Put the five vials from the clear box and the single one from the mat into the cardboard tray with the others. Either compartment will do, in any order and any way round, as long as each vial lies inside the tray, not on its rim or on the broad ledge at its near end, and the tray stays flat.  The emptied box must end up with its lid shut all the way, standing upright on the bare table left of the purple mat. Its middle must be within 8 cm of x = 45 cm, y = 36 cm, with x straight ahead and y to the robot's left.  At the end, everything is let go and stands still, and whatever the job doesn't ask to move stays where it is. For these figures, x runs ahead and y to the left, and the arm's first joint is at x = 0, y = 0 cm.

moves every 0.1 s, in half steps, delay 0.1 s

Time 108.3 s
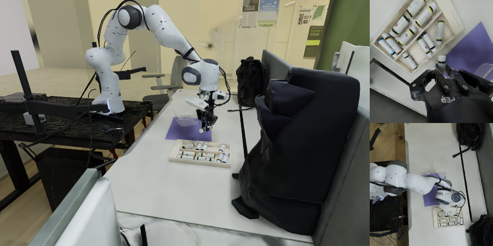C525 R529623500497600506436494577022e444491540

R539490403491488498490
R539496403491488498490
R533510421492490500490
R529524437494492500490
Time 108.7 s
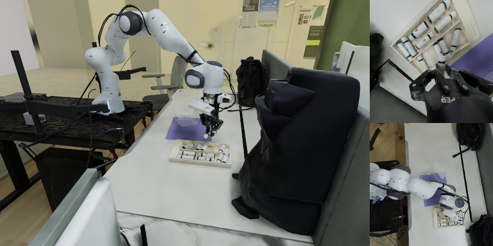C525 R534625487499600503432498573022e446497536

R520536458496494501490
R513538472
R511526480
R508514483
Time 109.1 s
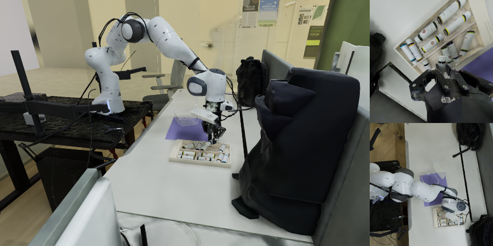C525 R536632482499600502430497572022e449505532

R507504486
R507498486
R504498491
R504500493
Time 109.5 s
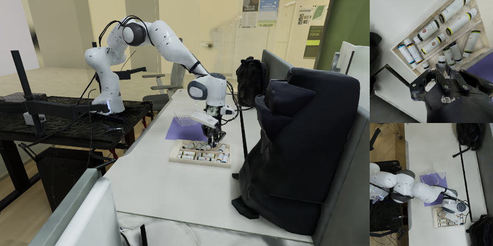C525 R536636481498600502430497571022e450508531

R503502495
R503502497
R503502497
R503500497
